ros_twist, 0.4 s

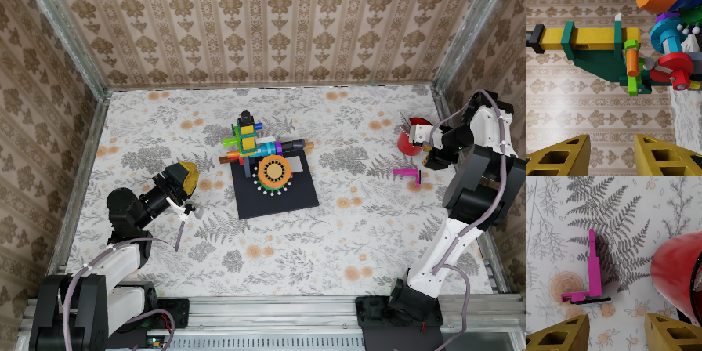R 393 -432 97, 20 27 -94, 96 -24 13, 35. L 291 184 207, 71 -71 2, 1 -2 -100, 26. Camera -161 0 965, 50 2 -87, 0 -100 -2

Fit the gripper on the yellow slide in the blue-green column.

right_twist: {linear: {x: 0.009, y: -0.004, z: -0.020}, angular: {x: 0.01, y: 0.03, z: 0.00}}
right_gripper: {position: 0.034}
left_twist: {linear: {x: 0.000, y: 0.000, z: 0.000}, angular: {x: 0.00, y: 0.00, z: 0.00}}
left_gripper: {position: 0.026}
